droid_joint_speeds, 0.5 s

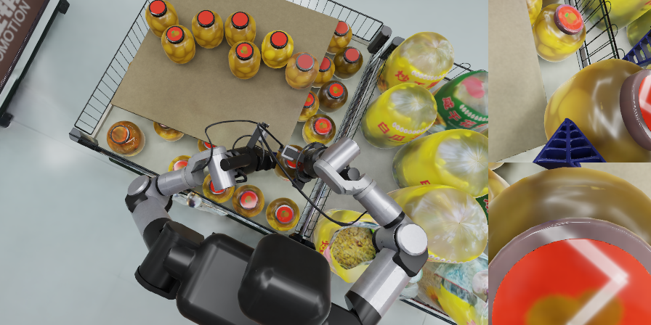R joints -83 -38 65 -88 95 -78 69, 394 -6 247, -1 27 -96, 100 -3 -1, 103. L joints -20 42 -17 -133 41 74 40, 397 88 275, 57 -46 -68, -16 -88 45, 0. Camera 148 93 1367, 16 7 -99, 42 -91 0

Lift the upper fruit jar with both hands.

[-0.18, 0.61, 0.00, 0.87, 0.03, 0.20, -0.07, 0.13, 0.03, 0.28, 0.38, 0.73, 0.90, -0.31, 1.01, 1.00]
